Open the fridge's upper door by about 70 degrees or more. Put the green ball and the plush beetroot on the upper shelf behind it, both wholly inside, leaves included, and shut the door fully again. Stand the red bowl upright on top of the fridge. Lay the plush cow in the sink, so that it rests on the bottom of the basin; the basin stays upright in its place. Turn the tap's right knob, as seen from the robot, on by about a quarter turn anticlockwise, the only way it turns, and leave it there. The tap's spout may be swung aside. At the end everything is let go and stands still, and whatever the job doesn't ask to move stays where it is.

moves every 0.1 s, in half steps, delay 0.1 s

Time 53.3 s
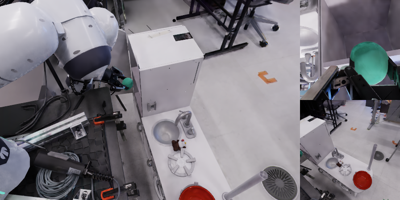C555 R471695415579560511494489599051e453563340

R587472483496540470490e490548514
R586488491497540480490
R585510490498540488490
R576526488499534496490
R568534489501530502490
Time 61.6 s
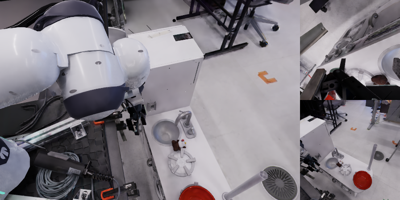C555 R488714356527584454540534585077e464562318

R572442488483490451500
R569434491482492449500
R567428492484494446500
R574410483494500445500e476452540
R581394472504506444500e481432517
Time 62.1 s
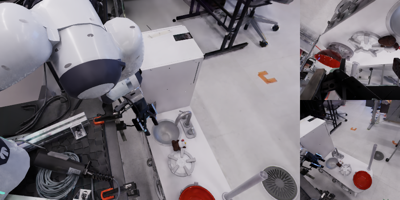C555 R504701350552565445552527581077e461553322

R577402452522518461500
R568414439541528477500
R566426458550532504508
R569430480553534524508
R551450506550532546509
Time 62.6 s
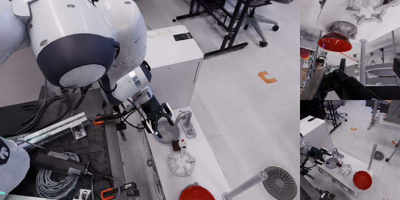C555 R518687339548570448570506571086e461542314

R533470527545526563500
R518498540544518572500
R516520545543516574500
R517542549547514575500
R520558550551516573500
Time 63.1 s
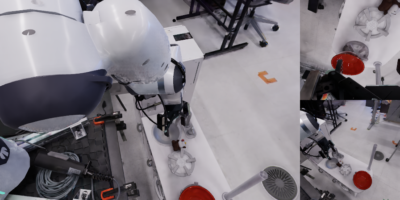C555 R522680339505593464578519560087e464540295

R521574548556518570500
R520582546560522568500
R519586548563526561500
R520586550566530556500e511684477
R500604568575538546500e500682468
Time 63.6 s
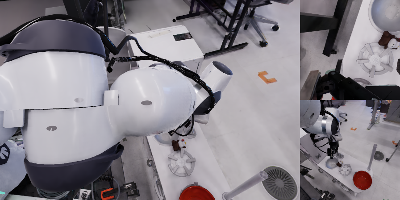C555 R524688344465594497577530556087e467559284

R481620581583546539500
R492610568567550509500
R515594550548554479500
R548588511515552459500e491520463
R566582482487548450500e503488514
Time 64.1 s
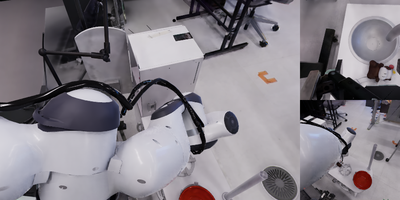C555 R526707352471587540592514537087e467577278

R550572474471534459500
R530558481466522469500
R511536496472510480500
R500526500481504488500
R494516500489502493500
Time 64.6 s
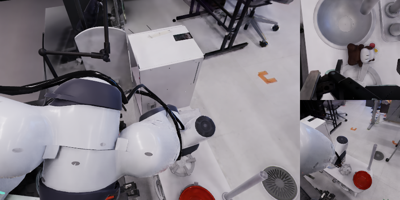C555 R534719348496596528598498519087e468576283

R490512497495500498500
R489510498
R485508501
R485508505
R483508506
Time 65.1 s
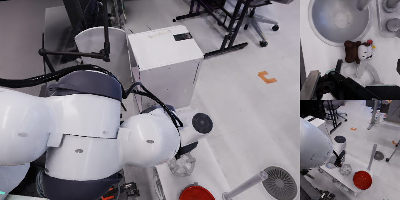C555 R535719347498597526598497518087e468575285

R483508506
R487506506e499500504
R493504505e499500504
hold
hold
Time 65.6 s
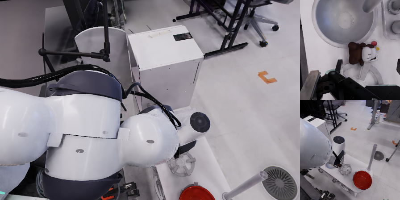C555 R533720348497597526598498519087e468575285

hold
hold
hold
hold
hold
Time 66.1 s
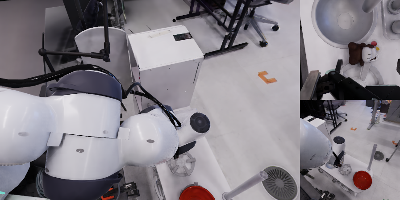C555 R533720348497597526598498519087e468575285

hold
hold
hold
hold
R507508495495502498500
R510518492492504496500
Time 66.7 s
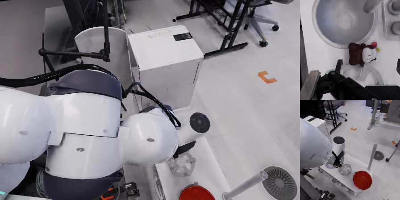C555 R533720348498597526598497520087e468575287

R508538497487508492500
R505556502484512491500
R504570511481512488500
R506580517483510487500e486560587
R507582521487508487500
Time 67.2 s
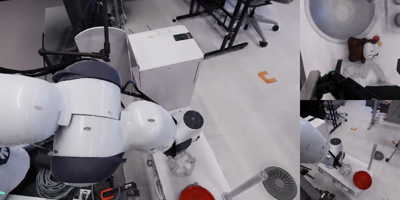C555 R533727346504599516598494517087e468578295

R507582521492508490500
R506572517495508493500
R506564511499506496500
R505552507501506497500
R503546508
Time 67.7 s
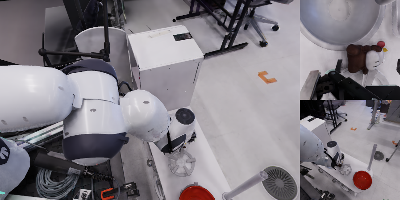C555 R533736348508599511598490516087e465585304

R499538509
R497534510
R495530510
R495526510e490526514
R493524509e490524514
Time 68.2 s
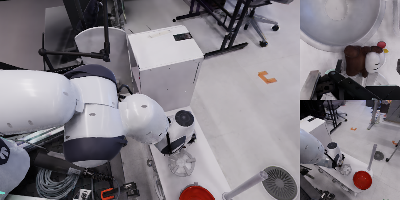C555 R534739348509599512598490514087e464589304

R493522509
R491522510501500502460
R492520507501500502460
R493520505501500502460
R494516502501500502460
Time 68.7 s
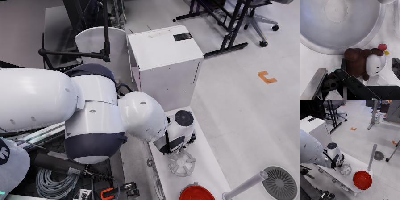C555 R533741349509599511598490514059e464590306

R497508503501500502460
R499502504501500502460
R497502503501500502460
R497502503501500502460
R497502503
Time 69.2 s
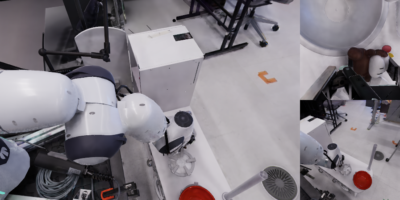C555 R534741349509599512598490515055e464590305

R497502503
R497502503
R496502501
R496502501
R496502501
R496502501
R496502501
R496502501
R496502501
R496502501
R496502501
R501490502
R504478501501498502490
R507454502502496506490
R507432502503494509490
R496414501508488518490
R485402499513482525490
R472414499520476527490
R451436498523474530490
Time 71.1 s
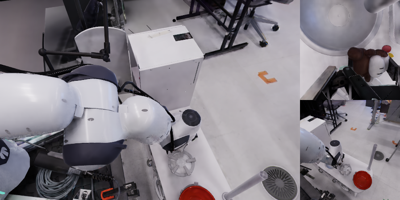C555 R535733351499598518598497521055e465588301

R446456502519478525490e512460449
R451468504515482518490e510466467
R462474507508488512490
R468474507505492507490
R475476502502494506490
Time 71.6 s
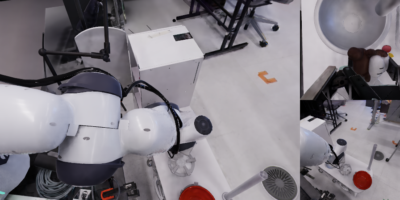C555 R530730352488596526595503530055e466585294

R480476496500496506490
R483476493
R483476493
R483478493
R479484495
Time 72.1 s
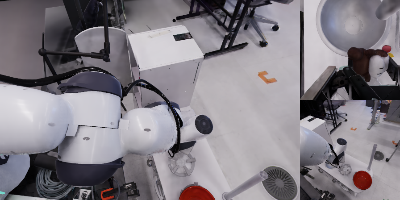C555 R530728352488596527595504531055e467584293

R478492499
R482500502
R488504502
R496504501
R503504501
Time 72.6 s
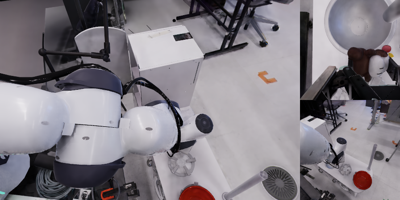C555 R527727352485595526594506532055e467581292

R506502500
R508502499
R508502499
R506502500
R506502500
R506504500
R506504500
R506504500
R504504501
R503504501
R501504502
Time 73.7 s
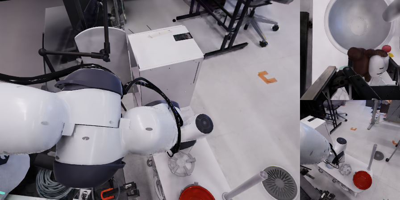C555 R527727351485595527595507532055e467582292

R501504502
R478514510504502505490
R453524518508502512490
R403542550513510519490
R358556579519516525490
R398558578511524507490
R459556565500532487490e491524560
R507552544490532478490e486522583
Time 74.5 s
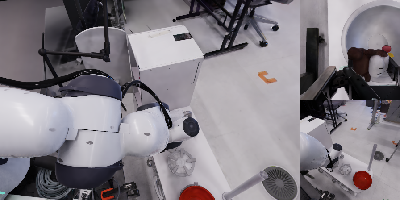C555 R512737361483593534597510521055e466587296

R526550531483526476490
R526546527483520481490
R524546521487516486490
R516546516490512489490
R513546513490512491490
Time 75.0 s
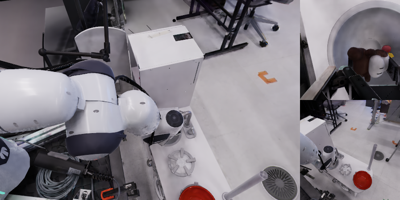C555 R515744366497597526600501508055e462591309

R510542509493510492490
R507538514493508492490
R503534516495506491490e471536540
R501530516495506493490
R497524516496504495490
